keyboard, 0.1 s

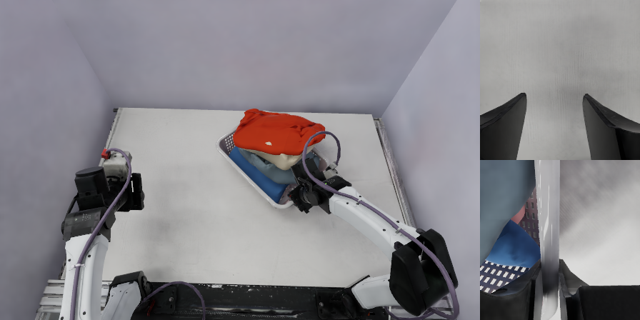R 184 837 381, 5 89 46, 63 33 -70, 13. L -308 741 351, 3 67 74, 100 -1 -2, 58. Camera 926, 1 84 54, 100 -1 0

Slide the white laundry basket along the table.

R> s15 q4 x13 L> a1 x1
